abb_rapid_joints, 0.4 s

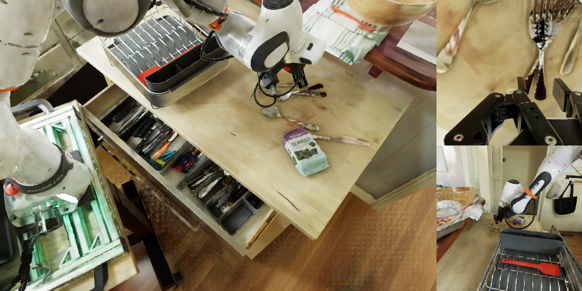R joints 3 44 -7 -98 -10 165 26, 760 -45 66, 37 -12 -92, 30 95 -1, 35. Camera 242 -433 778, 22 40 -89, 88 -48 1
MoveAbsJ [3.0,43.7,-6.9,-98.2,-10.3,164.9,25.8], vmax, fine, tool0;
g_MoveTo 34.6;

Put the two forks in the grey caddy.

MoveAbsJ [4.2,44.8,-8.0,-97.3,-9.8,165.5,26.4], vmax, fine, tool0;
g_MoveTo 33.9;
